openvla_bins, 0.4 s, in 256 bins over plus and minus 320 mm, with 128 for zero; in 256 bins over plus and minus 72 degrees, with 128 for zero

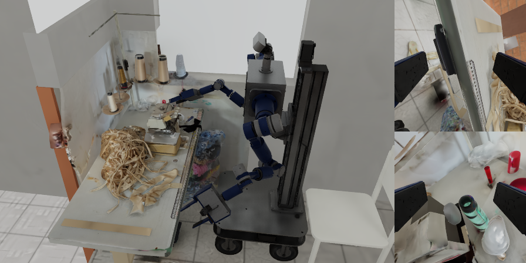R -145 -192 2217, -89 28 37, 38 -2 92, 86. L -36 382 1548, -81 53 26, -57 -81 -12, 86. Camera 1232, 0 -83 -56

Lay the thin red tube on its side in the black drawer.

103 127 158 152 146 109 255 128 128 128 128 128 128 255
